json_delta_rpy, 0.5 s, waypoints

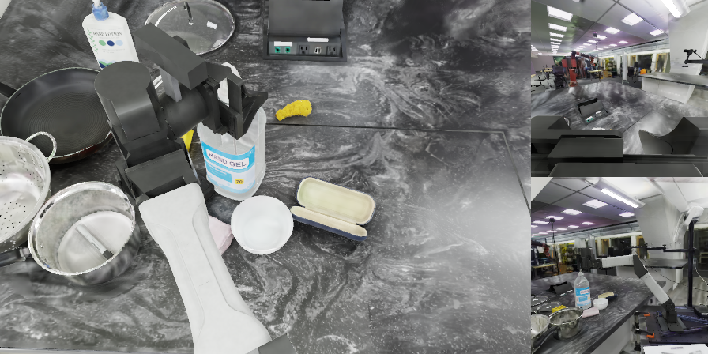R 557 -183 310, 33 -94 0, -94 -33 -1, 71. Camera 152 1 757, 47 -26 -84, -47 -88 1

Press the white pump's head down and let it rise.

{"arm": {"position": {"x": -0.9, "y": 21.2, "z": 24.6}, "rotation": {"roll": -0.3, "pitch": -3.5, "yaw": 2.3}, "grip": 0.97}}
